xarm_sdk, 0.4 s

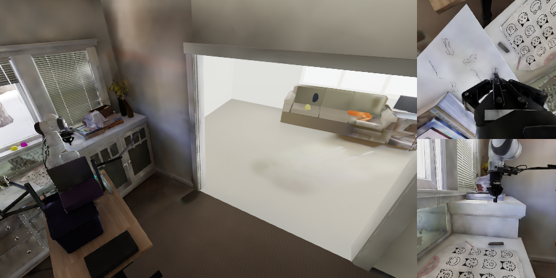R 491 -122 229, -1 -1 -100, 37 93 -1, 1. Camera -2008 -5 1477, 63 -58 -52, -68 -73 0
arm.set_servo_cartesian([491.2, -122.1, 228.6, -179.2, -0.1, 158.1])
arm.set_gripper_position(5)

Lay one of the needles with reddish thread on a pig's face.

arm.set_servo_cartesian([488.3, -119.2, 277.9, -179.7, -0.4, 158.3])
arm.set_gripper_position(3)
